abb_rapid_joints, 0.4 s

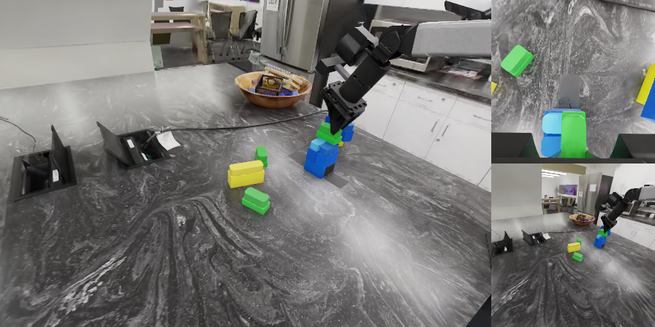R joints -13 110 100 -52 2 3, 426 -100 140, 45 -14 -88, -28 -96 1, 23. Camera 298 563 454, 43 -69 -58, -83 -56 5
MoveAbsJ [-12.8,109.7,100.5,-52.5,1.7,2.8], vmax, fine, tool0;
g_MoveTo 23.5;

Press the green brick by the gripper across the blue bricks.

MoveAbsJ [-12.9,109.4,94.8,-47.8,1.7,2.8], vmax, fine, tool0;
g_MoveTo 0.0;
